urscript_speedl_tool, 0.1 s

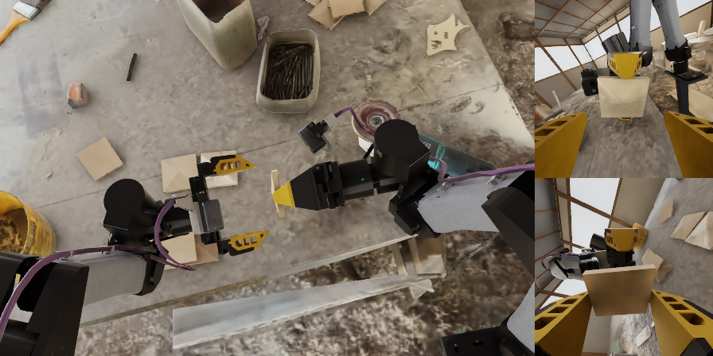R -52 691 272, -99 4 -15, -2 92 39, 68. L -94 694 266, 99 0 17, 16 38 -91, 92. Camera 849, -10 91 40, 99 11 0

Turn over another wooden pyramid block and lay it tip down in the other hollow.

speedl(in_tool([0.004, -0.011, 0.002, 0.00, 0.00, 0.00]), a=5) # right
rq_move(181) # right
speedl(in_tool([0.014, -0.010, 0.025, 0.00, -0.03, 0.10]), a=5) # left
rq_move(1) # left
